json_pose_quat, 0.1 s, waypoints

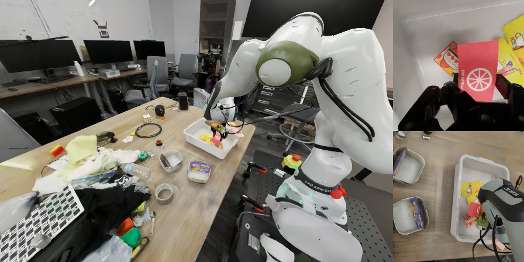R 479 -218 67, 6 -5 -100, 95 -30 7, 58. Camera 276 507 657, 37 -72 -59, -87 -48 3
{"arm": {"position": [0.479, -0.218, 0.067], "rotation": [0.037, 0.805, 0.592, 0.010], "gripper": 0.058}}

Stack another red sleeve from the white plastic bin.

{"arm": {"position": [0.458, -0.225, 0.146], "rotation": [0.013, 0.682, 0.731, 0.015], "gripper": 0.046}}
